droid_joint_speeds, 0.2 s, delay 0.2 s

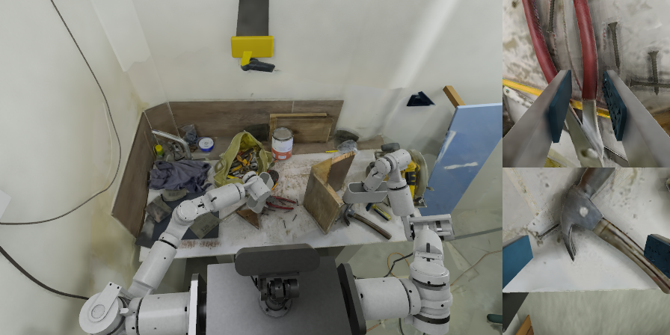R joints -50 57 79 -100 46 132 22, 403 -423 92, -2 1 -100, -2 -100 0, 94. L joints 3 114 28 -38 -109 54 62, 497 -48 27, 15 -26 -95, -83 49 -27, 26. Camera -103 48 1203, 56 -2 -83, -7 -100 -2

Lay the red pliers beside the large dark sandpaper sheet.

[0.00, 0.00, 0.00, 0.00, 0.00, 0.00, 0.00, 0.00, 0.01, 0.00, 0.01, 0.01, 0.00, -0.01, 0.00, 0.74]
